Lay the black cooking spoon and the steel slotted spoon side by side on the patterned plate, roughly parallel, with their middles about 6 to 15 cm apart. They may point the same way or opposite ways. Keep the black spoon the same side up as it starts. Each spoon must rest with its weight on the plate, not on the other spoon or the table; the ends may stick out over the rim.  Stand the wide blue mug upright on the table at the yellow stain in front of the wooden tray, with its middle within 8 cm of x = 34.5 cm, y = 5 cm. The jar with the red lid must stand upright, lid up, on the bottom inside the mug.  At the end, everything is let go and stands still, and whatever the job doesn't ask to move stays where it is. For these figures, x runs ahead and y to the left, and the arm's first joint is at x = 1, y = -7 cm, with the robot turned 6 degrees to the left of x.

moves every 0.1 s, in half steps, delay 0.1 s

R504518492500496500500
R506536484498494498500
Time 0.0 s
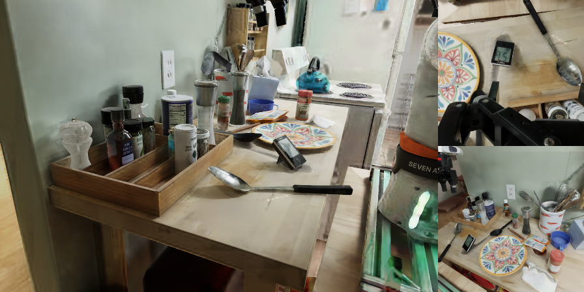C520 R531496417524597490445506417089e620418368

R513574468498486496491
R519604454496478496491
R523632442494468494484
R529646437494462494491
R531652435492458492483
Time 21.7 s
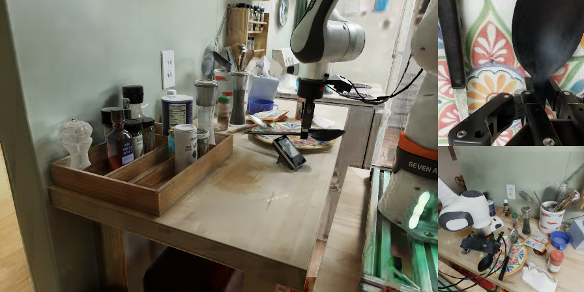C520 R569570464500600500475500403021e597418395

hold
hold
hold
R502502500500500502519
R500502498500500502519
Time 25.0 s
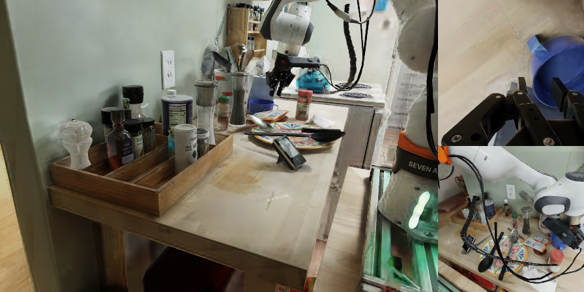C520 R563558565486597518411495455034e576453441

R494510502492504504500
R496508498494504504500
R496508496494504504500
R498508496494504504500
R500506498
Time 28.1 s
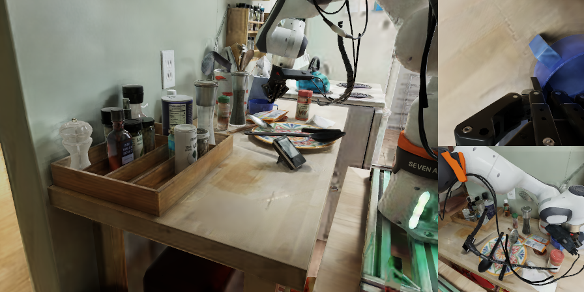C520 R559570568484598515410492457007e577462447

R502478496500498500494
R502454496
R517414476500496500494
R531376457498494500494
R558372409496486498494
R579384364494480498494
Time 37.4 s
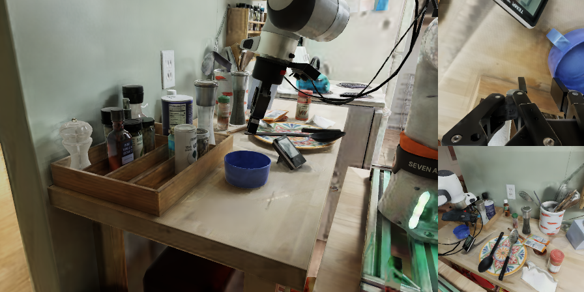C520 R526553427478597494494493400035e610416377

R589480648500502488508
R585488654500500486505
R583490658500498484508
R583492662500498484500
R585492664498498482508
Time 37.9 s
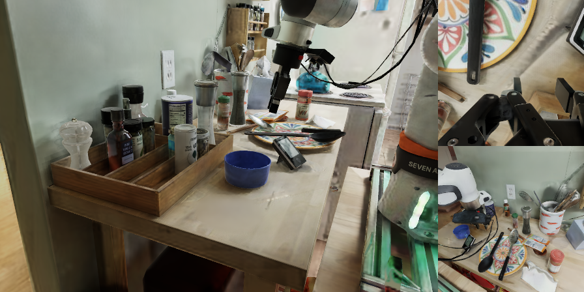C520 R541547453481598497492496400046e612416377

R587492666498498482505
R586490668498498480509
R586490668498498480505
R586494668498498480509
R588498670498498480505
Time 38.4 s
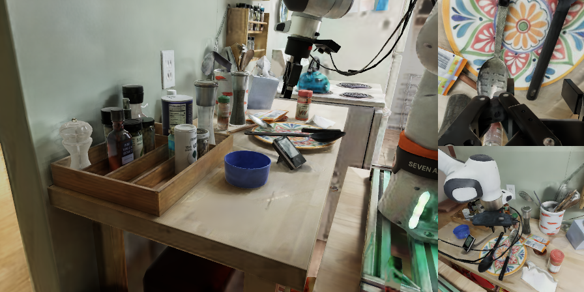C520 R556542481485599499493498400058e605416388

R588504670496500480510
R586508670496500480505
R582514670496500482508
R580520670494500484500
R578526668494500486507
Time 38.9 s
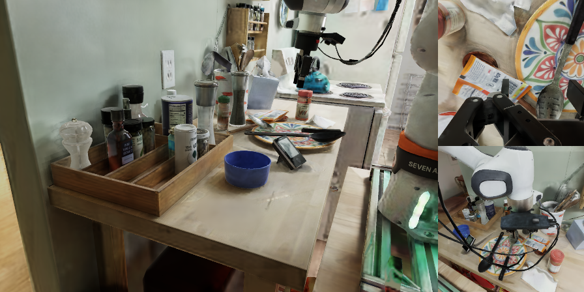C520 R572539509493600502492502400070e595420402

R577530664494498488500
R567534647494498488500
R557538629494498490500
R540542599492500492500
R526546575492500494500
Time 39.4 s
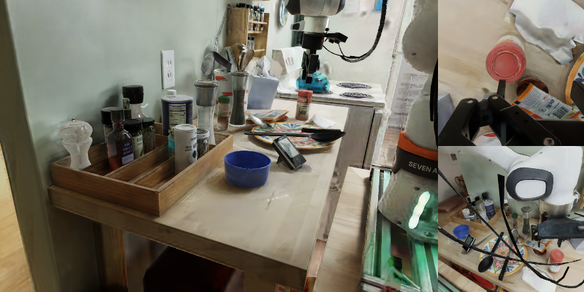C520 R586540534498600503493503400075e586429420

R513542548492500496500
R503536528492500498500
R500530514492500500500
R498524508494500500500
R498524506494500502500
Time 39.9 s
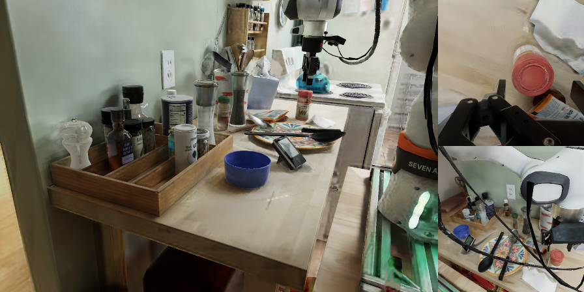C520 R588542541501600503493503400075e584435427

R498524504494500502500
R500522504494500500500
R502518504
R500510504
hold
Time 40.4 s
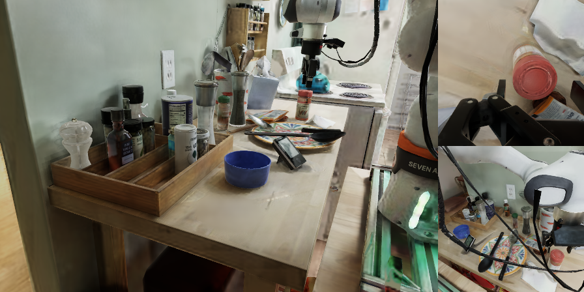C520 R588545542500600500493500400075e584436429

hold
R498494498
R500496496
R500496496
R500498494
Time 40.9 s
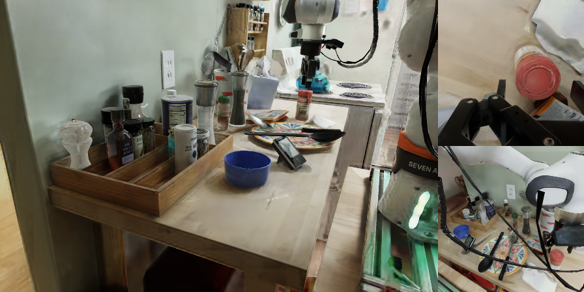C520 R588545542500600500493500400075e584437430

R500498494
R500498494
R500498494
R500498494
R500498494
R500498494
R500498496
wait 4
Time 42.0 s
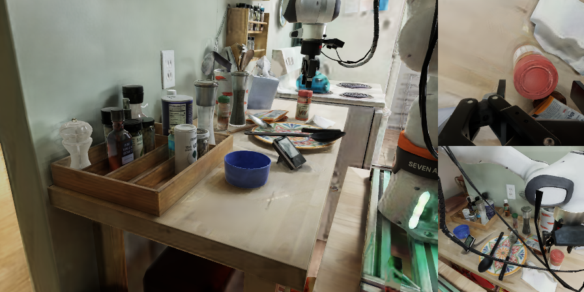C520 R588545542500600500493500400075e584437430

hold
R498520500
R498540498
R496560498
R496572504
R498570510
R502560514
R502542516
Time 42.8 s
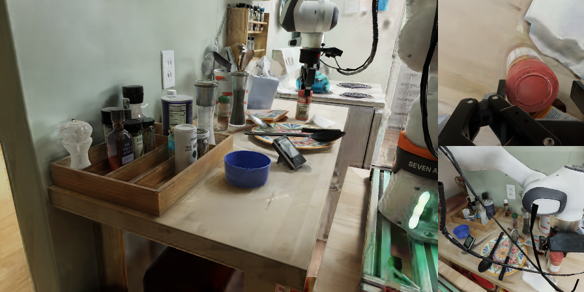C520 R587553539500600499493499400075e583438431

R504526516
R504516516
R504512516
R504512516
R504512514
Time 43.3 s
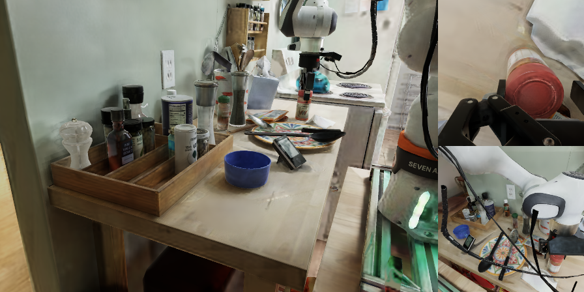C520 R587556539501600499492499400075e583439432

R502510512502498500460
R500506510500498500460
R498502508500498500460
R498498506500500500460
R498500502500500500460
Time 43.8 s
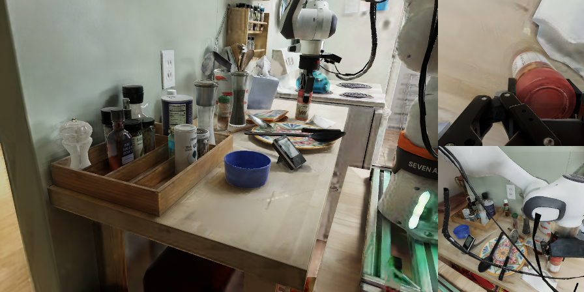C520 R588558541500600500493500400056e583440433

R498500500500500500460
R500500500500500500460
hold
R500478500
R500456498
R492414482
R487378462
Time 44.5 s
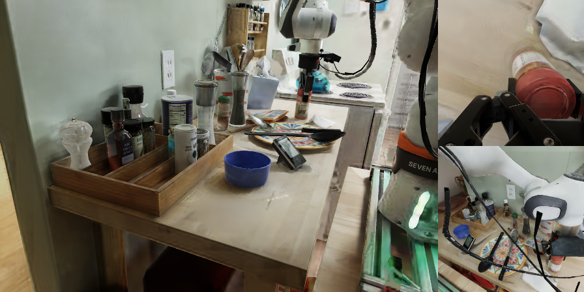C520 R587556542500600501493501400056e583440432

R470372415
R455384373
R439422335
R432454309
R434474301
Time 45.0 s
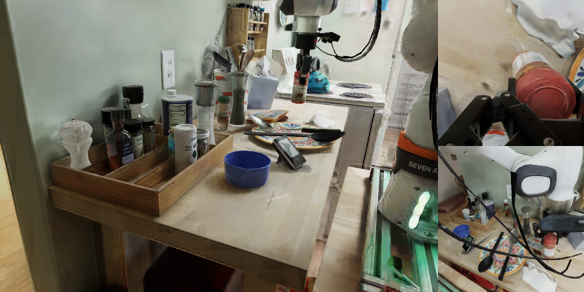C520 R579539531500600500494500400056e586429419

R436480303
R438480305
R436476309
R436474311
R436472313504502504490
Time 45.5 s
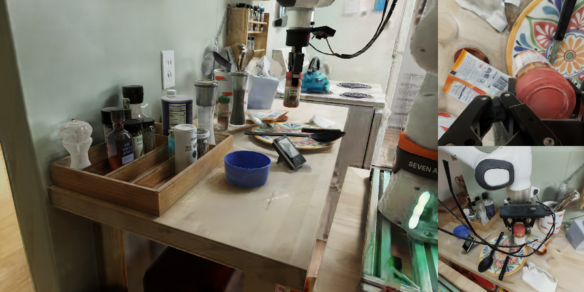C520 R564536500502600498494498400056e595419399

R436470317504502504490
R438470319506502504490
R440472321506502502490
R444476321
R446482321
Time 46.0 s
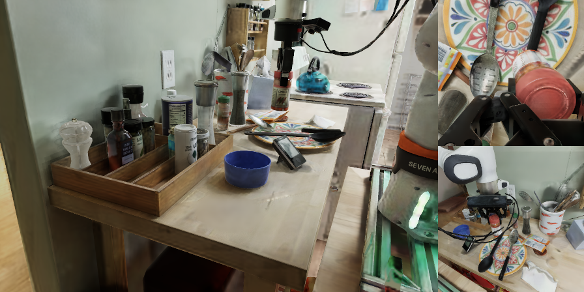C520 R549532470500600498494498400056e608416381

R450488323
R450496327
R450502327
R448510329
R448514331
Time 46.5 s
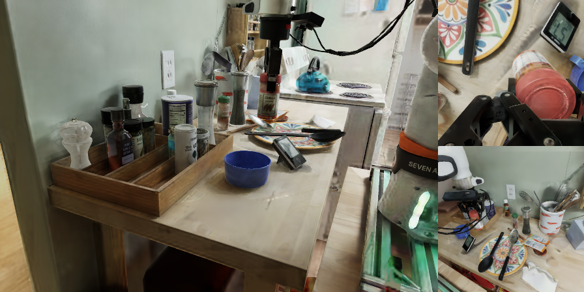C520 R535532440501600500495500400056e617417369

R449520337
R449522345
R455526369502506504490
R462530389502506504490
R476532423502506502490
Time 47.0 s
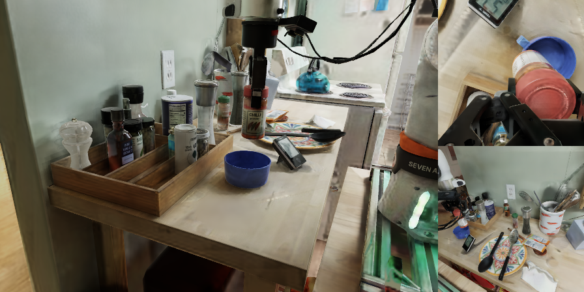C520 R523536411501600499495499400056e620418366

R485536448
R495528472
R500518484
R502508490
R504502492
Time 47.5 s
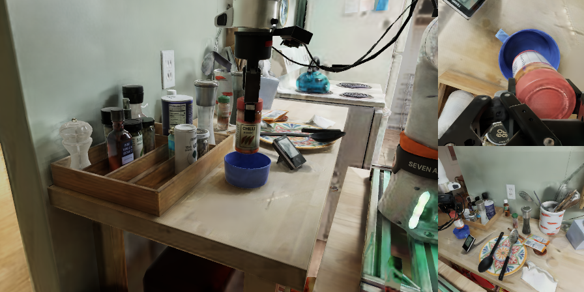C520 R520541403501600500494500400056e617418367

R504500492
R504500492
R504500492
R506500496
R506498498
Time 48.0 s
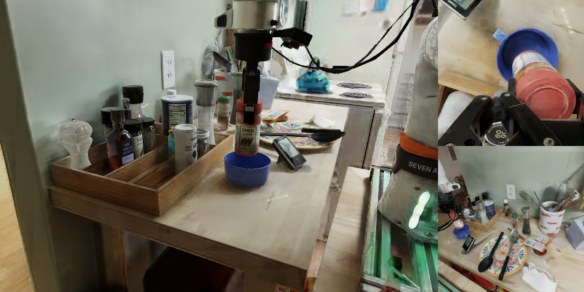C520 R519541403501600500493500400056e617417367

R506496502
R504496502
R502496502
hold
hold
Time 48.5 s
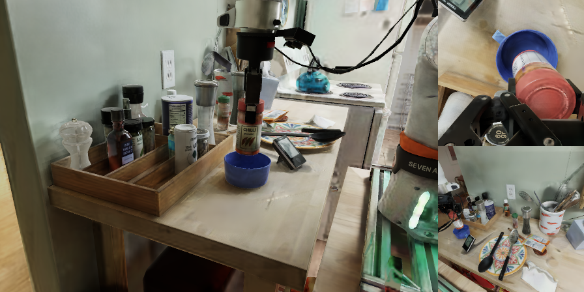C520 R520541402500600500492500400056e619418367

hold
hold
R500526502
R500550504
R500574504
R498590502
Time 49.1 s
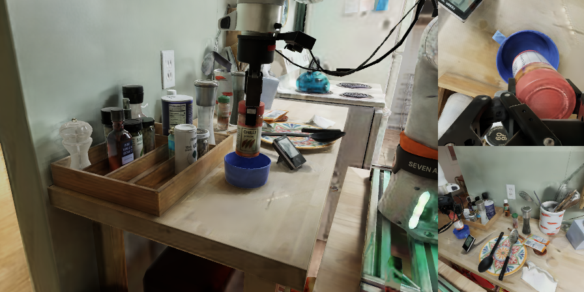C520 R521543402499600500492500400056e617418368

R496582502
R494568500
R492544500
R492526500
R492514500
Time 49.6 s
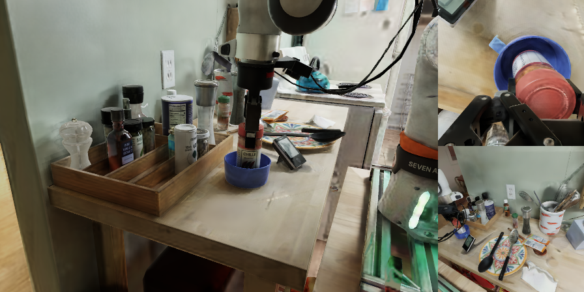C520 R521555403500600500492500400056e608416372

R492506502
R492504502
R492504500
R494506500500496500523
R494504502500498500523
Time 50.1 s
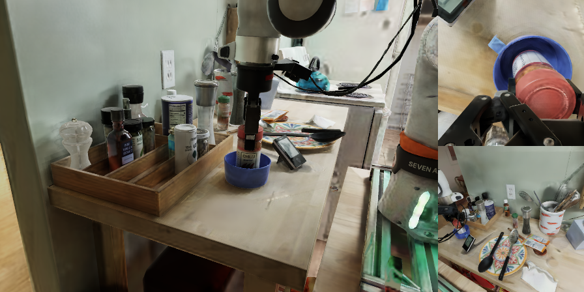C520 R521556402500600500492500400056e606416373

R496504502500498500523
R498502502500498500515
R500502502500498498505
R502502502
R504502502
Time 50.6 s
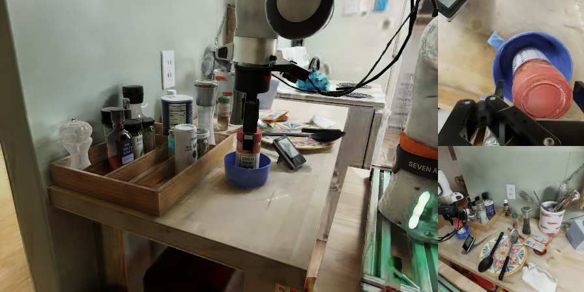C520 R520556402500600500493500400079e605416373

R504500502
R504500502
hold
hold
hold
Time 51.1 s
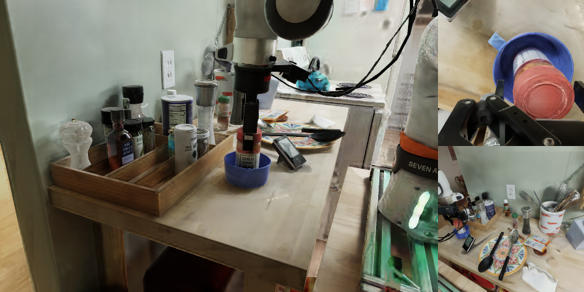C520 R520557403500600500493500400078e605416373

R502484500
R502468500
R502436500
R502408500
R504392500
R506390500
